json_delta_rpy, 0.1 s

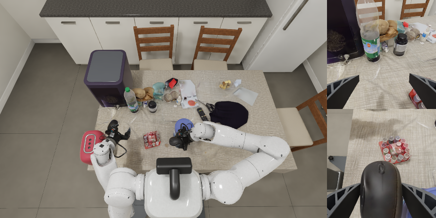R 272 -57 208, 2 54 -84, 100 -1 1, 58. L 361 301 229, 78 -24 -57, -29 -96 1, 90. Camera -7 39 1246, 44 -1 -90, 0 -100 0

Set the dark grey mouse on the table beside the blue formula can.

{"right": {"position": {"x": -6.6, "y": 3.7, "z": -27.0}, "rotation": {"roll": -0.1, "pitch": 0.0, "yaw": -3.1}, "grip": 0.18}}
